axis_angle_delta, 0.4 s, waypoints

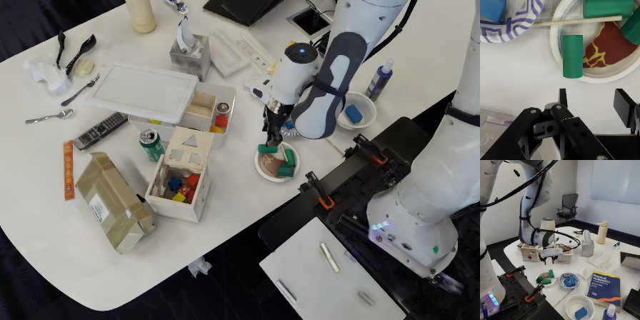R 405 67 120, 6 11 -99, -84 54 1, 52. Camera 60 470 978, 35 -30 -89, -63 -78 1

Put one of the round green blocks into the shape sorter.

position: 0.2 -2.1 -1.7; rotation: 0.30 -0.35 0.89 3.2; gripper: 5.2
